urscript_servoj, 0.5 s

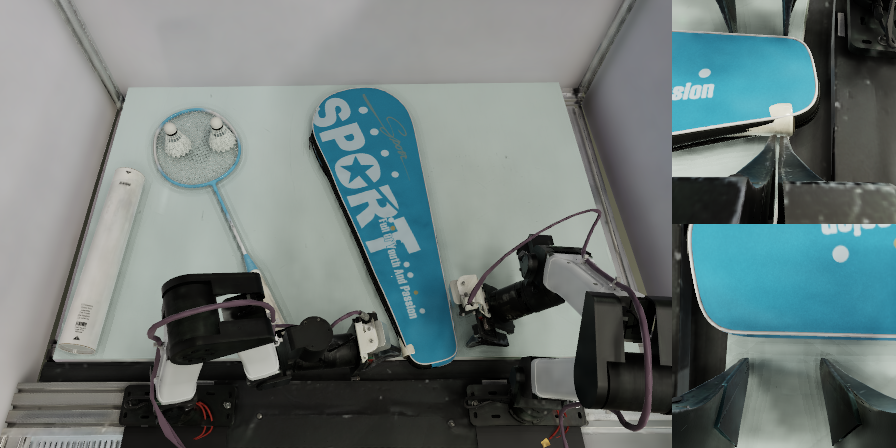R joints -5 76 28 -54 -45 -104, 138 -220 19, -7 72 -69, 100 9 -1, 56. L joints -74 112 20 79 6 1, 92 -81 26, 16 -96 -23, -99 -16 1, 0. Camera -183 3 947, 51 2 -86, 0 -100 -2
servoj([-0.0849, 1.3228, 0.4910, -0.9357, -0.7868, -1.8182]) # right
rq_move(87) # right
servoj([-1.2890, 1.9603, 0.3406, 1.3819, 0.1133, 0.0162]) # left
rq_move(255) # left

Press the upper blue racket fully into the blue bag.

servoj([-0.0693, 1.3468, 0.4634, -0.9094, -0.8564, -1.8242]) # right
servoj([-1.2940, 1.9641, 0.3501, 1.3703, 0.1074, 0.0136]) # left
